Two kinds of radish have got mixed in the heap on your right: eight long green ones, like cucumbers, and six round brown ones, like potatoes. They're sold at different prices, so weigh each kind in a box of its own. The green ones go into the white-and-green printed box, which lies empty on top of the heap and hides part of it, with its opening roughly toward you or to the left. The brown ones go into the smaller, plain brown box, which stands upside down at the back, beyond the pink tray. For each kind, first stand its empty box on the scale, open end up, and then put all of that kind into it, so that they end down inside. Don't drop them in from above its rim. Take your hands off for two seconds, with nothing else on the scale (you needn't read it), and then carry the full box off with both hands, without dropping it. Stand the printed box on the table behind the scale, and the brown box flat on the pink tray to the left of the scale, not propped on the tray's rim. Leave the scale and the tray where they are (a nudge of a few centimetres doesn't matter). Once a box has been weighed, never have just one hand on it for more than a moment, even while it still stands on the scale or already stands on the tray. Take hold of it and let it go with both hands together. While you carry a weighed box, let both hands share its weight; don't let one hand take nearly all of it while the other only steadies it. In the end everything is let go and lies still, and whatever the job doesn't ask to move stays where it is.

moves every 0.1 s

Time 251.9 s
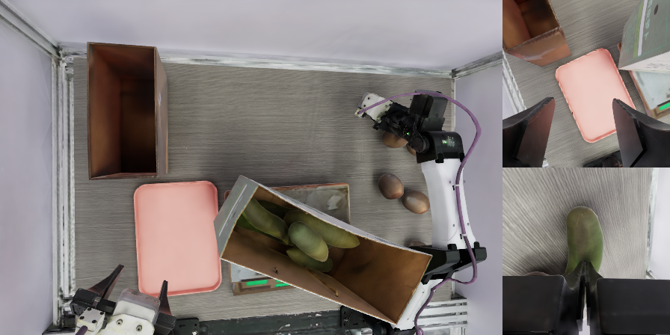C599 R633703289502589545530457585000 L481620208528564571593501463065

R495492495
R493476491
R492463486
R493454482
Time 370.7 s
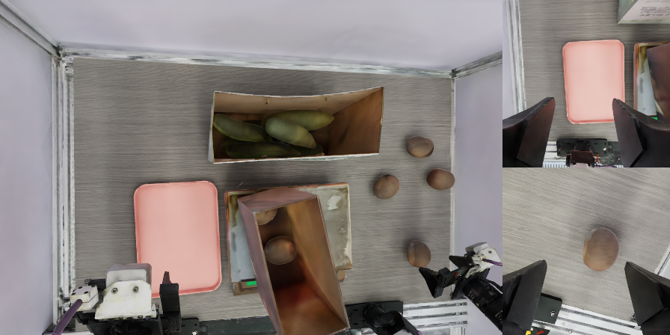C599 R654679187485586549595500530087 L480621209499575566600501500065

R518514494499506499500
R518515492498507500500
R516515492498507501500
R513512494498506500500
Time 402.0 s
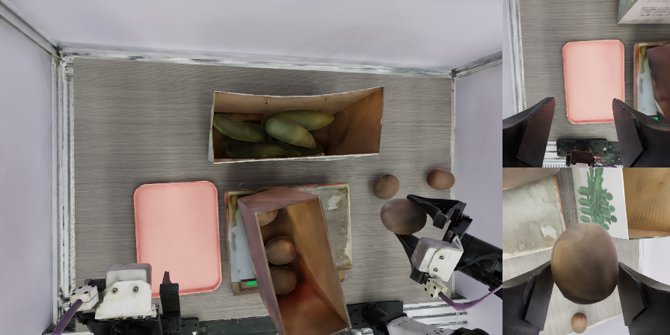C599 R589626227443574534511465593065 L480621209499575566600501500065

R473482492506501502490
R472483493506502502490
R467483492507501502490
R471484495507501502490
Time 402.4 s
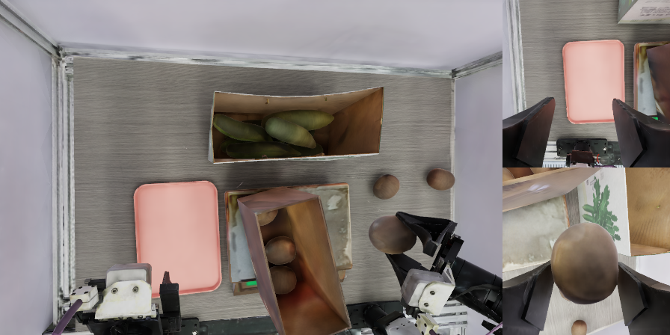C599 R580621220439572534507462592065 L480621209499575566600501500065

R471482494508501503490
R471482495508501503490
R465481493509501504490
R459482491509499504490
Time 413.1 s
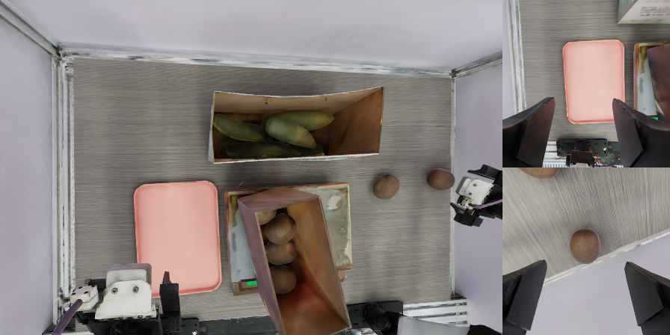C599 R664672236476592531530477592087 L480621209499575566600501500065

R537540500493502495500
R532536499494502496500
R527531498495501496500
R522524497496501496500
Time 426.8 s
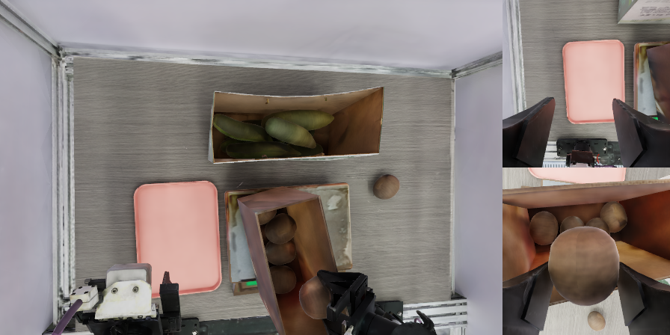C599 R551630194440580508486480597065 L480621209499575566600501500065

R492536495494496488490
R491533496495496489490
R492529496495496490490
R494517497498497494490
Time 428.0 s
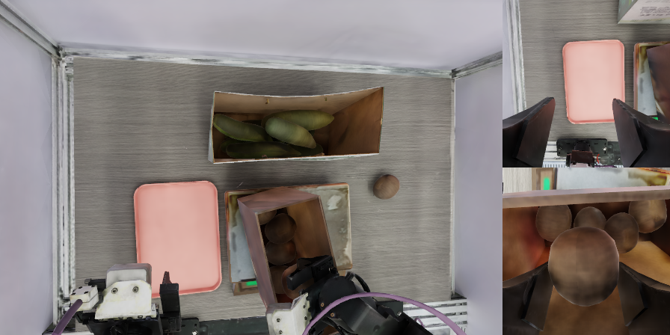C599 R548647194457590496480496598065 L480621209499575566600501500065

R496506494499497498514
R496504494500498498513
R497501495500498499512
R497501494
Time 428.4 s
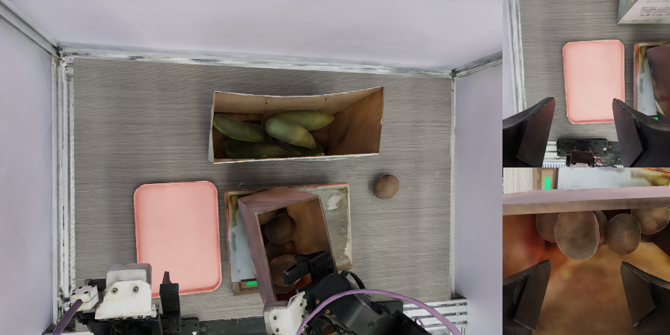C599 R548648194458591495480497598078 L480621209499575566600501500065

R497501495
R497501495
R498501495
R499501497
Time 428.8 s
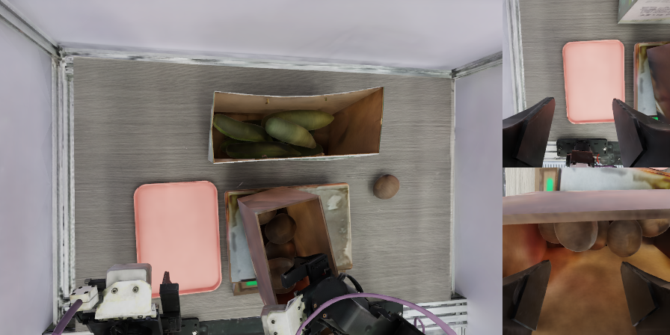C599 R547648192458591494478497598078 L480621209499575566600501500065

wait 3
R501487501503501504500
R502475501505502509500
R503453502509503516500
R504432503513505523500
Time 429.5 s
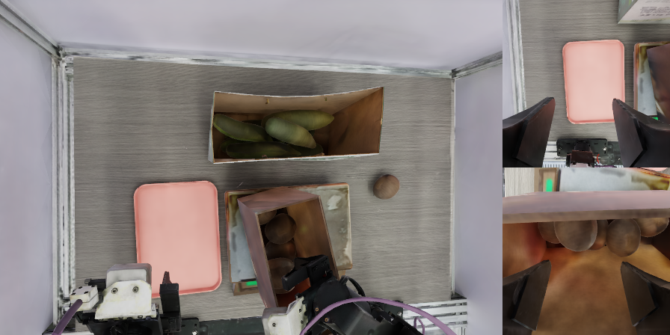C599 R547646192456590496478494597078 L480621209499575566600501500065

R506415502516506529500
R505429501513505525500
R507430500512505525500
R515437504511504523500
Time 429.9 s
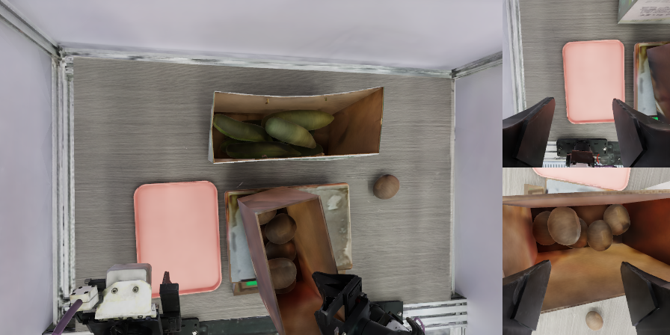C599 R549628192439579509484477596078 L480621209499575566600501500065

R523435509512503524500
R535449513511503519500
R542460514510501514500
R541474512508498508500
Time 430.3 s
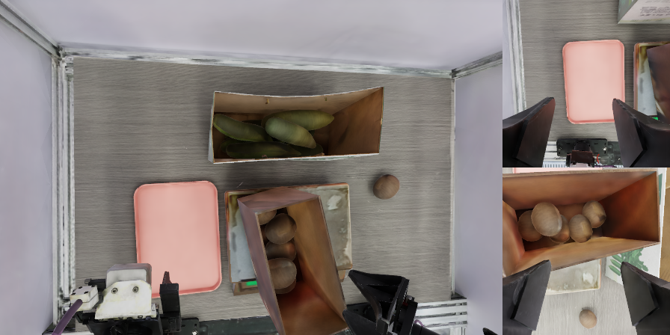C599 R561616197430569519494467594078 L480621209499575566600501500065

R536493515504497502500
R533509517501497498500
R532515517500497496500
R521512511500497498500
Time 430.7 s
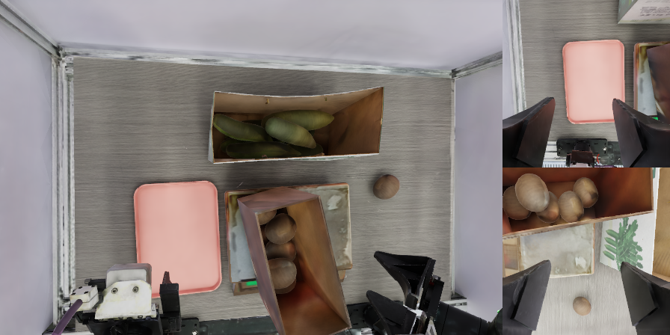C599 R572620204433572520494468594078 L480621209499575566600501500065

R522511509501497498500
R522512509501497498500
R528517513500499497500
R523509511
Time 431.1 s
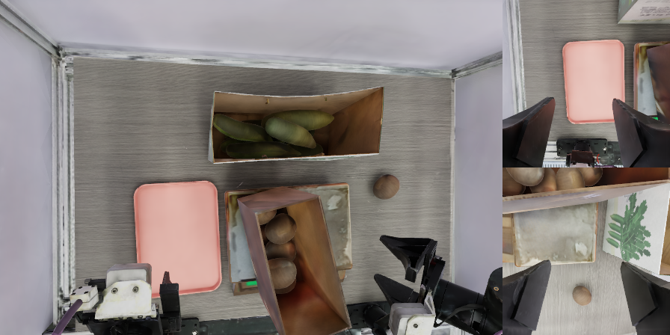C599 R579627209438577518492471595078 L480621209499575566600501500065

R521511510501498498500
R521513510501497498500
R526519513500498497500
R521514509
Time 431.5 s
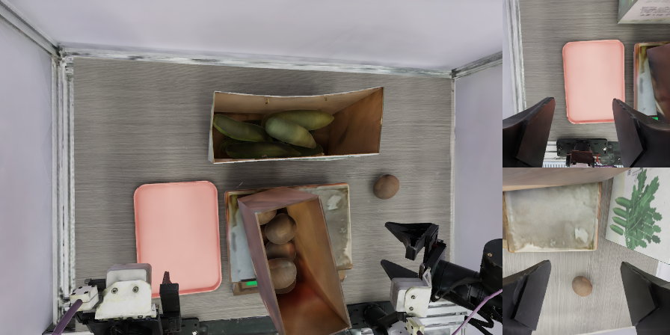C599 R587634213443581515490475596078 L480621209499575566600501500065

R521514510500499498506
R521515511500498497506
R527522515499499495505
R522517513499499497500
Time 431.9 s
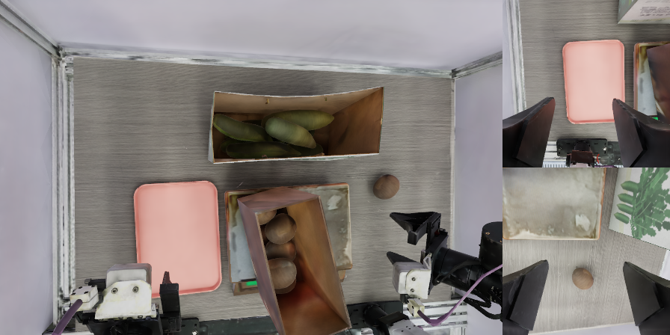C599 R593640215447583514488477597083 L480621209499575566600501500065

R523522514498499495500
R524526516497499495500
R531533518496499493500
R525525515497500495500
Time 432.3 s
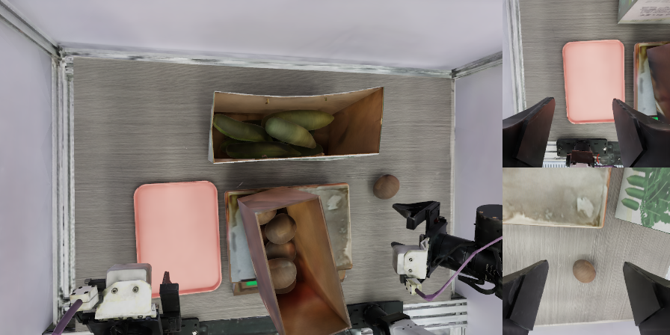C599 R600647219451587510487482597083 L480621209499575566600501500065

R525525516498499494500
R525525515498499494500
R531531516497499493500
R526526514497500495500
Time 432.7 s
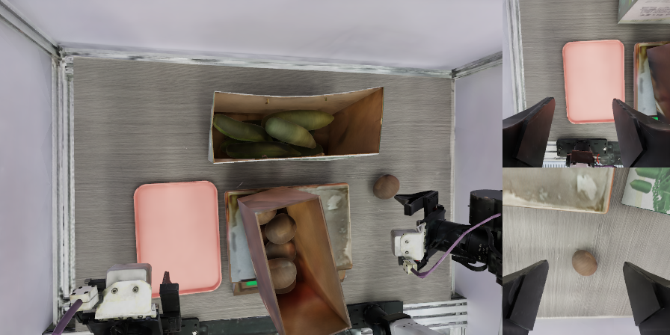C599 R607655222456590506484486598083 L480621209499575566600501500065

R527527514497500495500
R527527514498500494500
R532531515497500493500
R536536516496500492500
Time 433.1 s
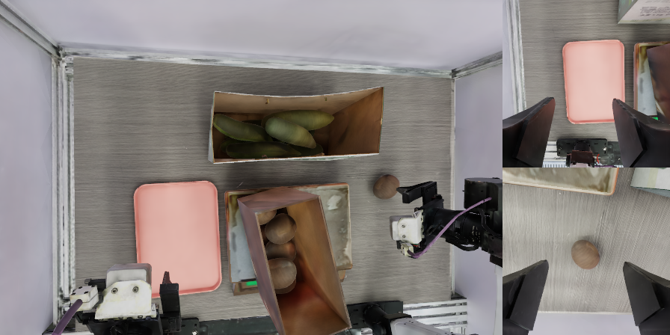C599 R614663226462592503483490598083 L480621209499575566600501500065

R537538517496500492500
R537538515496500493500
R537536514496499493500
R535534513496499493500
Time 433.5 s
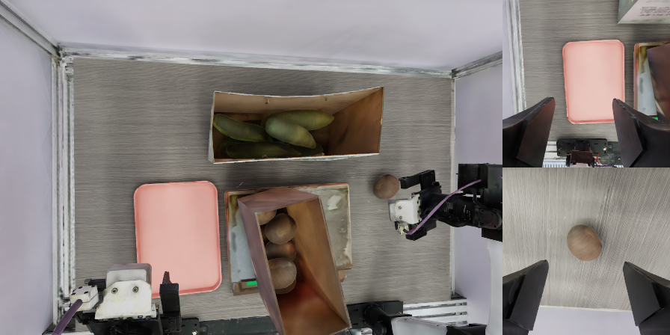C599 R624674231469595500483495598083 L480621209499575566600501500065

R531530510496499494500
R526526507497500495500
R519517503498500497500
R516514501498501497500
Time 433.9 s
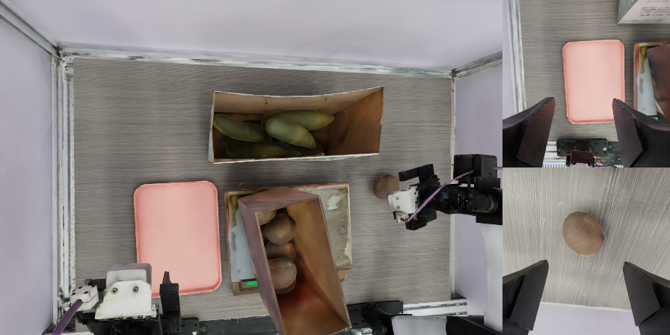C599 R630681234473596497481497598083 L480621209499575566600501500065

R515513501497501498500
R514515500496501499500
R514516499495502499500
R513514499496502499500
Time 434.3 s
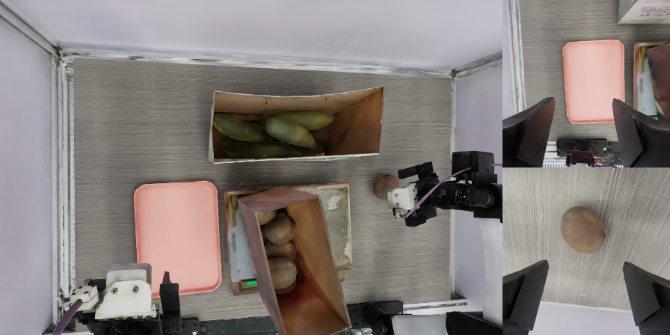C599 R632685234475597496481500598083 L480621209499575566600501500065

R512511498497502499500
R512511498497502500500
R512512497496502500500
R511511497496502500500
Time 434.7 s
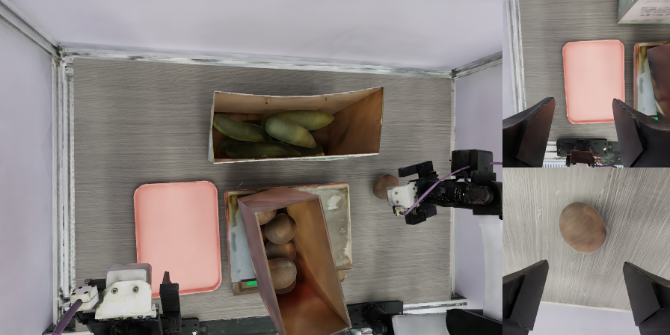C599 R634687235476597495482500598083 L480621209499575566600501500065

R508509496496502500500
R506505496497501500500
R505504496
R505503496
R505504496
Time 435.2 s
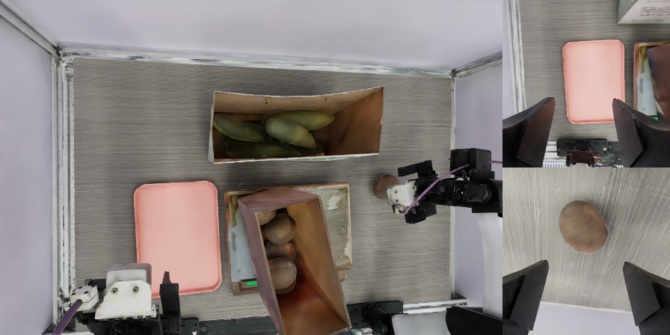C599 R635688235476597494482501598083 L480621209499575566600501500065

R505503496
R504502496
R502501496
R499500497
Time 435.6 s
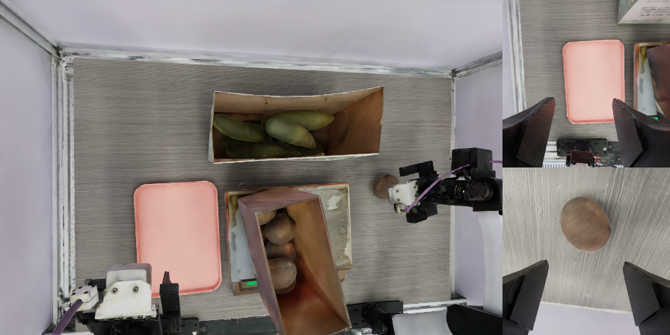C599 R636688235476597493483503599083 L480621209499575566600501500065

R499499497
R499500498
hold
hold
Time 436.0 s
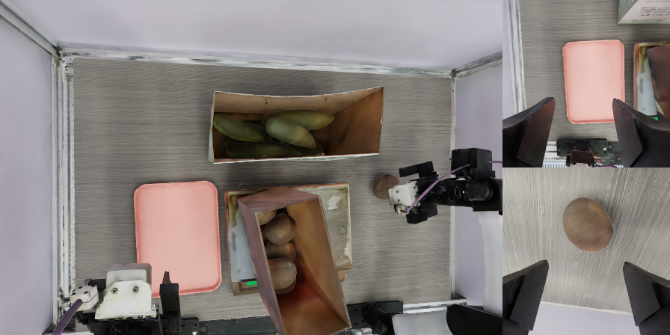C599 R636688234476597492483503598083 L480621209499575566600501500065

hold
R497513500
R496526500
R496534502
R497532508504501500500
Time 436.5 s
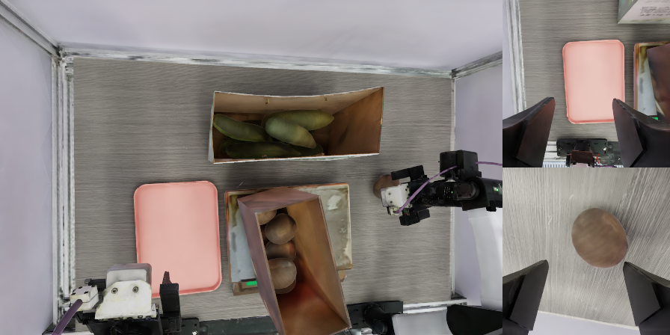C599 R636696231475596487483508598083 L480621209499575566600501500065

R498527513506501499500
R498525513506501499500
R498522512505501500500
R497521509503501500500
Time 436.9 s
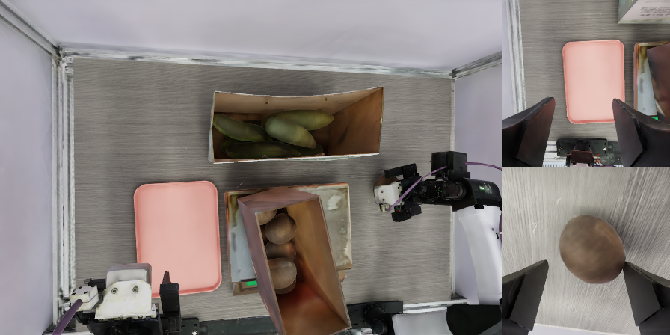C599 R636703233476597491483504598083 L480621209499575566600501500065

R497519505
R497517505
R497513504
R496510505
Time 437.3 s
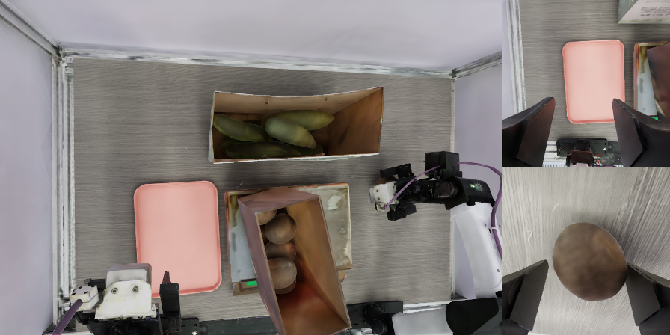C599 R636708232476597491483505598083 L480621209499575566600501500065

R496506505
R497504505
R497502505
R497502505
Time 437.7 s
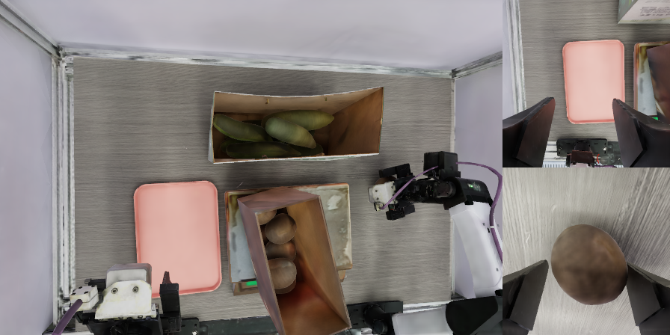C599 R636709232476597491483505598083 L480621209499575566600501500065

R497502505
R497502505502501500493
R497502504502501500493
R497501503501501500494
R497500502
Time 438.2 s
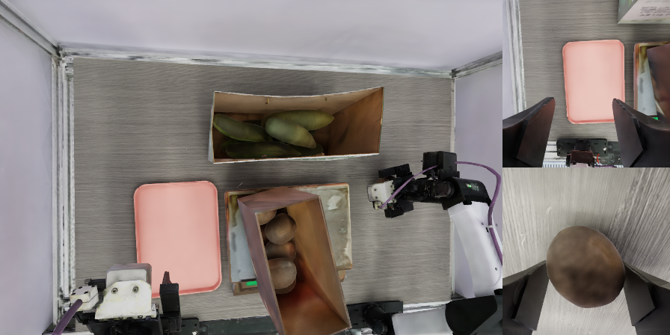C599 R636709233476597492483504599077 L480621209499575566600501500065

R497499501
hold
R499499500500500500460
R500499500500500500460
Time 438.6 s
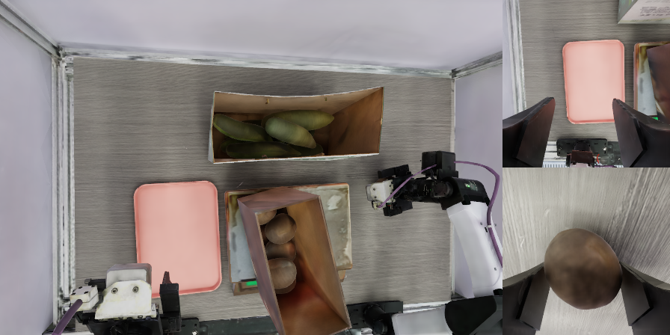C599 R635709233476597493484503599071 L480621209499575566600501500065

R500499500500500500460
R500499500500500500460
R500499500500500500460
R500492500
R500484500
R501468500
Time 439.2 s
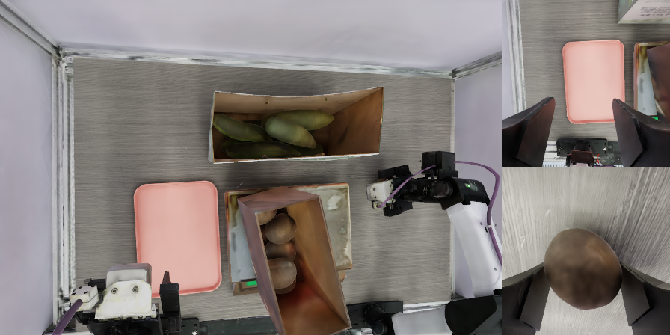C599 R635709233476597492484504599071 L480621209499575566600501500065

R501452501
R502439503
R502434502
R502442496
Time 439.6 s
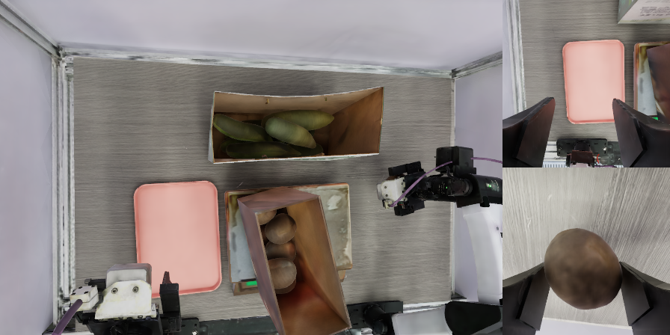C599 R635696236476597493484503599071 L480621209499575566600501500065

R501450493
R501466491
R501476492
R501483494
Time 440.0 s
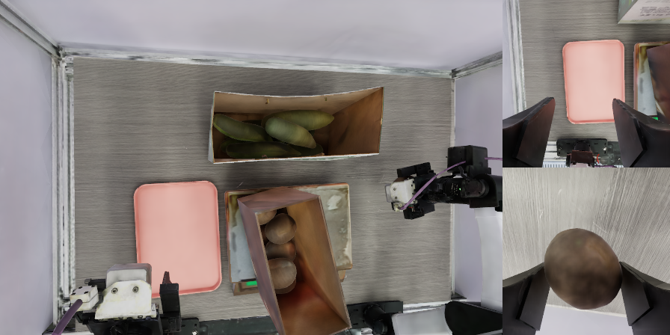C599 R635690234476597491484506599071 L480621209499575566600501500065

R501484497
R502484500503500500490
R502484501503500500490
R502485501504499500490
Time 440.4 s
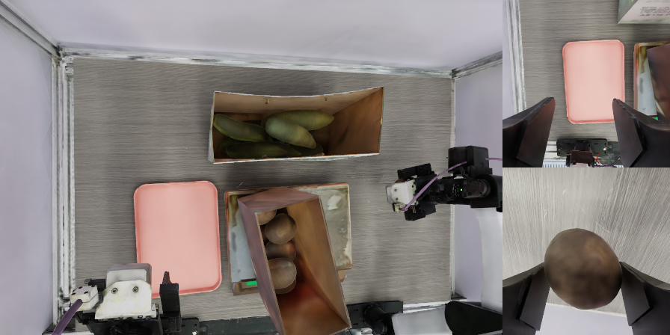C599 R635688234476596490484506598071 L480621209499575566600501500065

R502488501503500500490
R501491500
R501493500
R500495501
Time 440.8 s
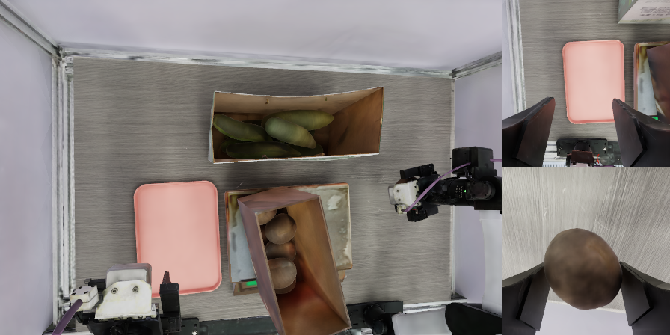C599 R635686234476597491484505599071 L480621209499575566600501500065

R500497501
hold
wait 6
R490490498502500503490
R479479494503501505490
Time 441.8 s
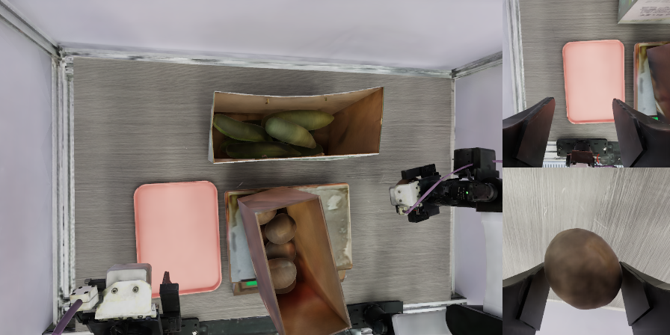C599 R635685234475597492484504599071 L480621209499575566600501500065

R464461489505502509490
R451446484506503512490
R442438481507503513490
R440437480507504514490
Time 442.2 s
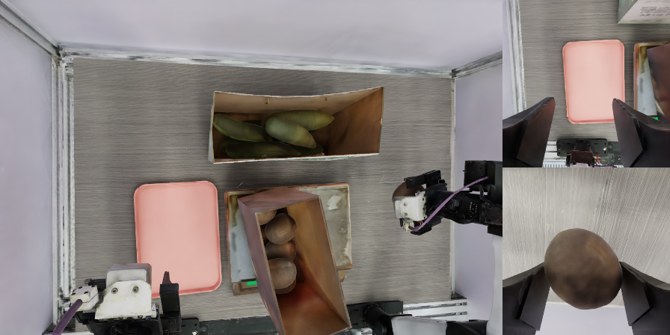C599 R623669231467594502484492598071 L480621209499575566600501500065

R442441479506505514490
R444445479505505514490
R445447480506505514490
R445447480506505515490
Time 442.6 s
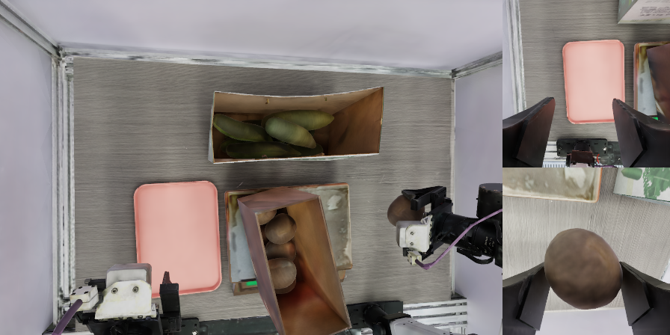C599 R607651225457590512486481597071 L480621209499575566600501500065

R445446479507505515490
R445444480507505515490
R445445481507504515490
R444446482507504515490
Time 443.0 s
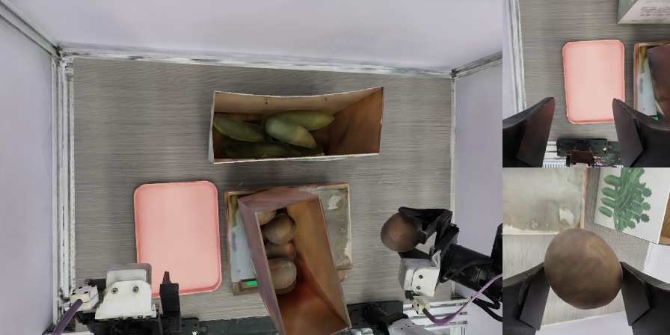C599 R591632219446581523490467594071 L480621209499575566600501500065

R443450482507504516490
R443454481506504516490
R447465487505504514490
R451468495507505512490
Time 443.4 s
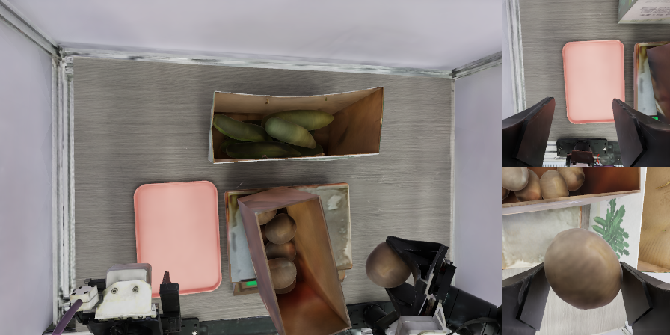C599 R575619209436572526492461592071 L480621209499575566600501500065

R454472504509506512490
R464477511509507510490
R460484514508506508490
R456490513507504507490
